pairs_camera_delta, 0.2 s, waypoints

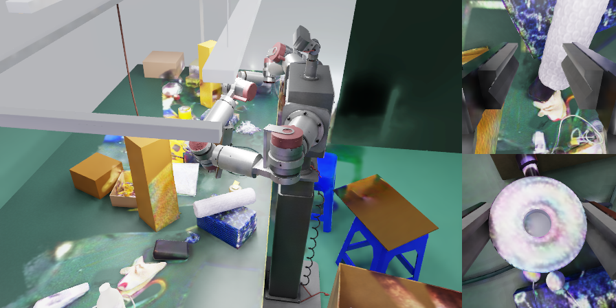R -59 -80 2026, -19 98 10, -93 -21 31, 64. L -63 72 1469, -17 92 37, 57 39 -72, 36. Camera 1151, 0 -83 -56

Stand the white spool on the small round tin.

R: position x=+9 y=-3 z=-9 rotation rx=-0.6 ry=-1.3 rz=-0.8 grip=-20 | L: position x=+0 y=+0 z=+0 grip=+1
